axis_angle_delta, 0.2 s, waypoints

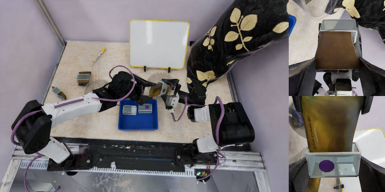R 319 -155 149, 43 90 -4, 51 -20 83, 74. L 280 -95 188, 49 -70 -51, 51 -25 82, 68. Camera -123 -47 864, 49 -2 -87, -5 -100 0

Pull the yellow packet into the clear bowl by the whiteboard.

right position: 0.6 -0.9 -0.6; rotation: -0.16 0.36 -0.92 3.1; gripper: 3.4
left position: -1.1 1.7 1.3; rotation: -0.32 0.30 -0.90 0.4; gripper: 6.5
